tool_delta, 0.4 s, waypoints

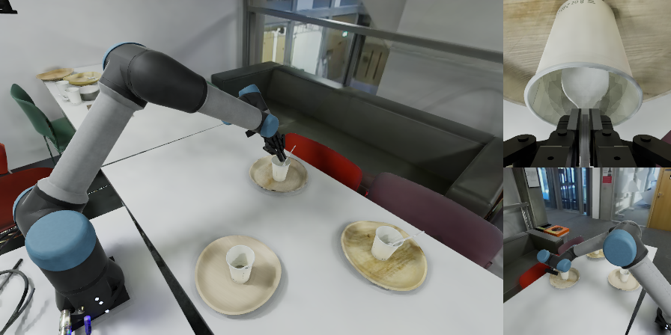R 142 623 900, 49 79 -38, 61 0 79, 6. Camera 735, 2 60 80, 100 -3 0

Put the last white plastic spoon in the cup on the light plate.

R502499504501500500517
